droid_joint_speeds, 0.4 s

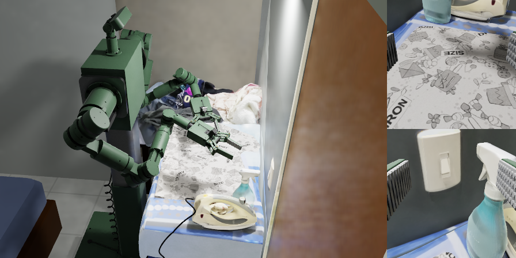R joints 132 -107 8 75 -40 -113 -92, 528 -179 230, 88 -43 -21, -44 -90 0, 68. L joints -81 -105 114 -129 -34 79 46, 406 45 154, 33 -88 -34, -93 -36 0, 84. Camera 497 -1560 1283, -9 82 -56, 99 10 0

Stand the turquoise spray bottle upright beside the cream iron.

done
